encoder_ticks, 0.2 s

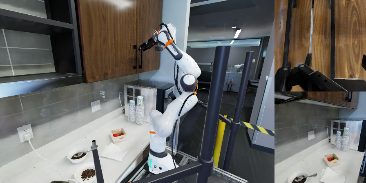R joints 48 -54 -40 -82 -29 105 -16, 384 -307 833, 86 9 -49, -10 99 0, 83. Camera -380 715 771, 60 -76 -25, -79 -62 0
2597,1435,1591,1118,1719,3239,1870,83

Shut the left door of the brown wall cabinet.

done
